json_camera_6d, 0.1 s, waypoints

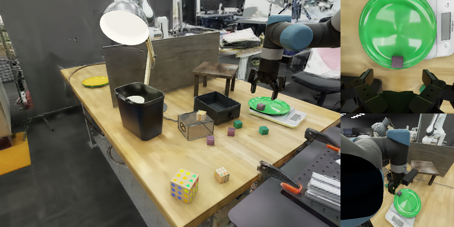R 388 -78 868, 2 88 48, 59 38 -71, 85. Camera 466, -2 -87 -48
{"arm": {"position": [0.388, -0.078, 0.868], "rotation": [0.805, -0.298, 0.513, 0.593, 0.379, -0.710], "gripper": 0.085}}

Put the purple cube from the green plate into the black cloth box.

{"arm": {"position": [0.392, -0.071, 0.875], "rotation": [0.815, -0.291, 0.500, 0.579, 0.385, -0.719], "gripper": 0.085}}
